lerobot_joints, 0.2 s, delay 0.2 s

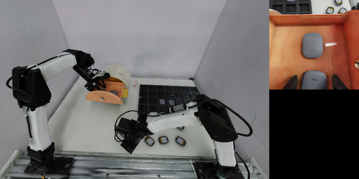R joints 76 119 81 -37 5 19, 116 23 25, 14 21 -97, -84 54 0, 66. L joints -15 114 108 -80 38 80, 354 201 206, -9 -60 -79, -99 13 1, 58. Camera -174 2 672, 75 1 -66, 2 -100 2
{"right_j1.pos": 76.5, "right_j2.pos": 119.3, "right_j3.pos": 80.7, "right_j4.pos": -37.2, "right_j5.pos": 5.4, "right_j6.pos": 18.8, "right_grip.pos": 69, "left_j1.pos": -14.7, "left_j2.pos": 113.7, "left_j3.pos": 108.5, "left_j4.pos": -79.8, "left_j5.pos": 37.8, "left_j6.pos": 79.8, "left_grip.pos": 61}

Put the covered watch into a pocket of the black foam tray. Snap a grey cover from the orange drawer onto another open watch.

{"right_j1.pos": 76.6, "right_j2.pos": 119.3, "right_j3.pos": 80.7, "right_j4.pos": -37.2, "right_j5.pos": 5.4, "right_j6.pos": 18.8, "right_grip.pos": 69, "left_j1.pos": -14.7, "left_j2.pos": 114.0, "left_j3.pos": 108.5, "left_j4.pos": -80.1, "left_j5.pos": 37.9, "left_j6.pos": 79.8, "left_grip.pos": 61}
